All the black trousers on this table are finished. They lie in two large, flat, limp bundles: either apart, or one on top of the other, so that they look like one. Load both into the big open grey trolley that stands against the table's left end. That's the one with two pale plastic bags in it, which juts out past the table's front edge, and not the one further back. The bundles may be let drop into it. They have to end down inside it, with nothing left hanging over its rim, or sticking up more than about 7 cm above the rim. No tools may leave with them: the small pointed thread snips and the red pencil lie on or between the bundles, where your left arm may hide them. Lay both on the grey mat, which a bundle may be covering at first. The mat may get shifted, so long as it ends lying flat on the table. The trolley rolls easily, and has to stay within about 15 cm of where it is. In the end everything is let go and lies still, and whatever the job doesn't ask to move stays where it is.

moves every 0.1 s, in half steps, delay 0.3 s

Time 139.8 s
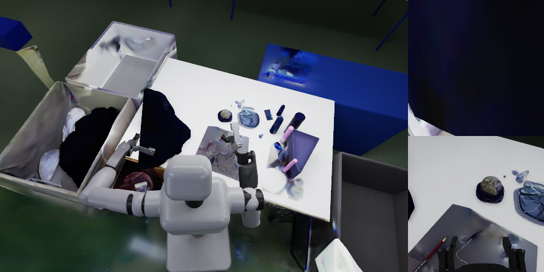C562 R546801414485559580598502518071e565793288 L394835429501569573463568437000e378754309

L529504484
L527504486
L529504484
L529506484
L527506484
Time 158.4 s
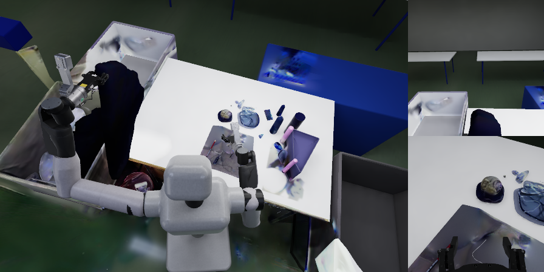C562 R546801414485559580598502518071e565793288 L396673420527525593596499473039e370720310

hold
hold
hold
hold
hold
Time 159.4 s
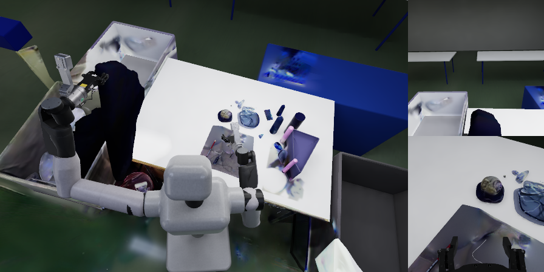C562 R546801414485559580598502518071e565793288 L396673420527525593596499473039e370720310

hold
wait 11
L472498494502492502490
L441496489502484502490
L421496486502478500490
L421500486502476500490
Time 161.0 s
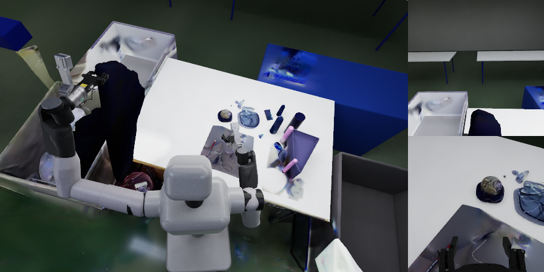C562 R546801414485559580598502518071e565793288 L396673420526525593596499473039e370720310

L423500486502476500490
L455500490500486500490
L458500492500488500490e497492476
L441500489502484500490e496492472
L419496483502476500490
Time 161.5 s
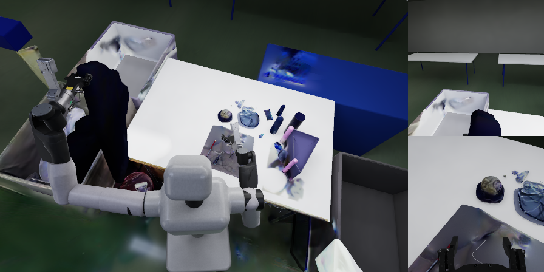C562 R546801414485559580598502518071e565793288 L378671416509523597600500491039e369720304

L447498489502484500490
L454500493500486500490
L441498489502482500490
L425498486502478500490
L451498491502486500490
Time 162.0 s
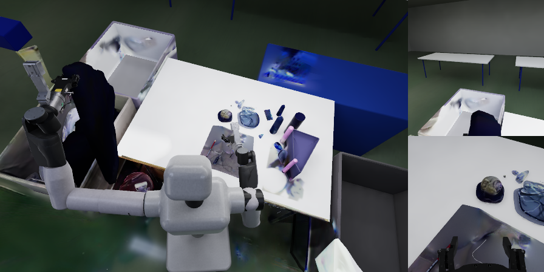C562 R546801414485559580598502518071e565793288 L365670413495521598600500505039e368719299

L453500491500486500490
L441500489502482500490
L423498484502478500490
L449500491500486500490
L453502491500486500490
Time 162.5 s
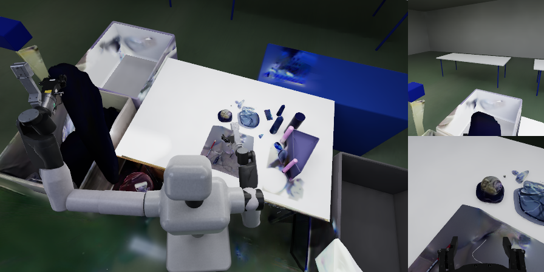C562 R546801414485559580598502518071e565793288 L351669411481519596598500519039e368719298

L445500489502484502490
L427498484502480502490
L453504491500486500490
L458506494500488500490
L448502493500486502490
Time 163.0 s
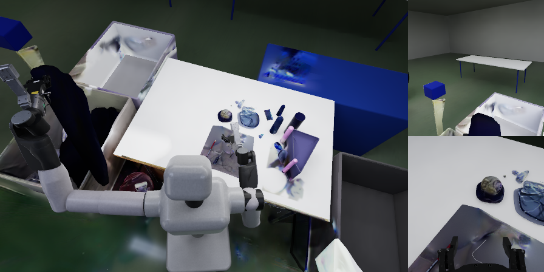C562 R546801414485559580598502518071e565793288 L335668407466516593594499534039e368719297

L429504486500482502490
L458502492500490500490
L460502492500490500490
L448502493500486502490
L431502486500482502490
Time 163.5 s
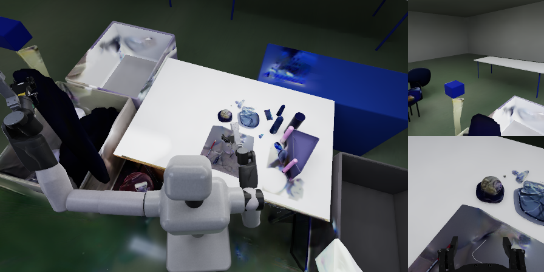C562 R546801414485559580598502518071e565793288 L320668404453515587588499547039e368719298

L460502492500490500490
L462502494500492500490
L448502493500488502490
L431504488502482502490
L462504494500490502490
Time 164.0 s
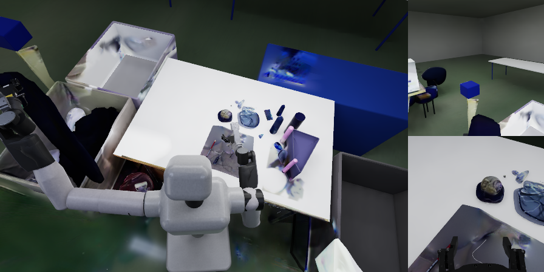C562 R546801414485559580598502518071e565793288 L307667400444514581582499557039e368719300

L464504496500492500490
L450502495500488502490
L433502488500484502490
L462500496500492502490
L464500498500492500490
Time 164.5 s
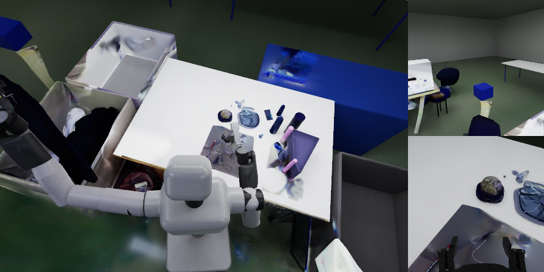C562 R546801414485559580598502518071e565793288 L293668396434513574575499566039e369718303

L452500497500488502490
L437502489500484502490
L464500496500490502490
L468506498500492502490
L456508494500488506490
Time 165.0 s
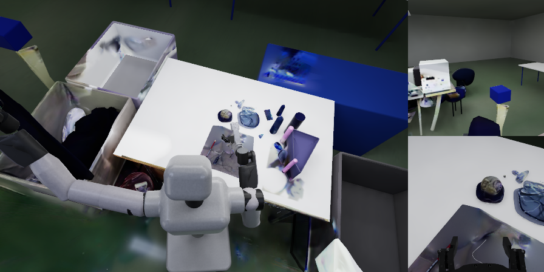C562 R546801414485559580598502518071e565793288 L277668392425511565565499576038e370715308

L441514485500484506490
L468508494500490504490
L474512493500492504490
L463518488500490508490
L449530479500484508490
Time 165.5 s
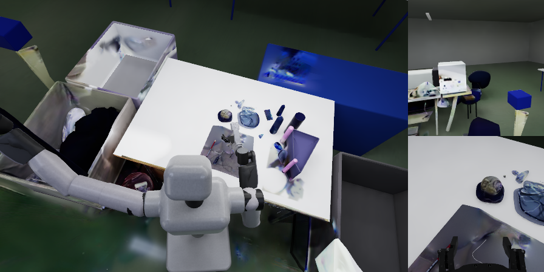C562 R546801414485559580598502518071e565793288 L264671386417509555555499583038e371713312

L469524490498490504490
L478522493498492504490
L478520495498492508490
L475526491498490508490
L480524493498492506490
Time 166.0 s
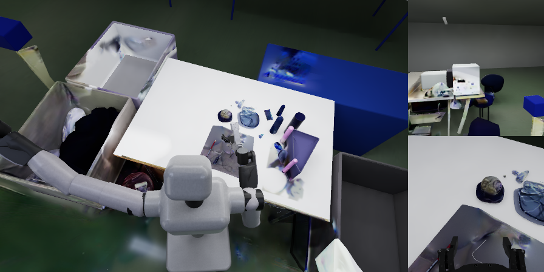C562 R546801414485559580598502518071e565793288 L253676380412504546546497589038e371713313

L486516499498496504490
L490512501498496504490
L496506506498498506490
L498502508496498506490
L498504506
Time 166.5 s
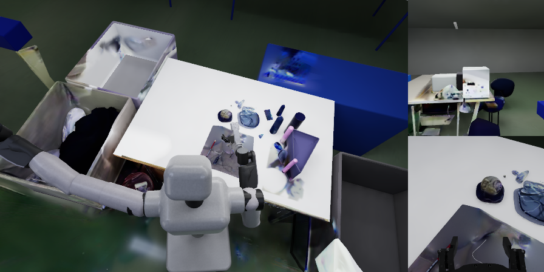C562 R546801414485559580598502518071e565793288 L246681375408501539539497592038e372714314

L498504506498498504490
L498500506
L498502508498498504490
L503500510
L507494514
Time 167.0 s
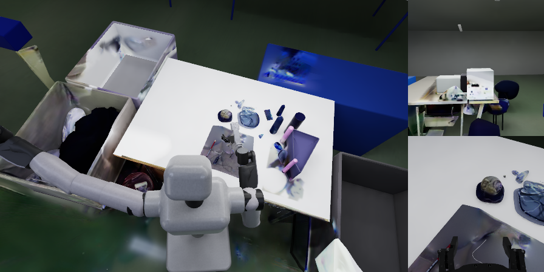C562 R546801414485559580598502518071e565793288 L243684373407498536536497593038e372714314

L509490518496504504490
L509490516496504504490
L509492514
L507492514
L507494514
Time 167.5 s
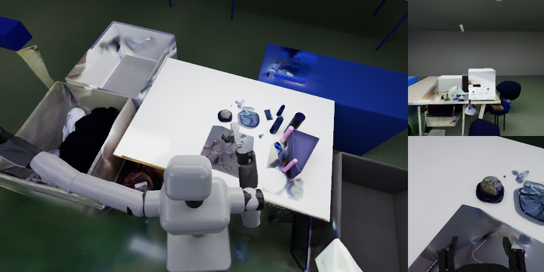C562 R546801414485559580598502518071e565793288 L243685372407498535535497593038e372714315

L504496508
L502496502
hold
hold
hold
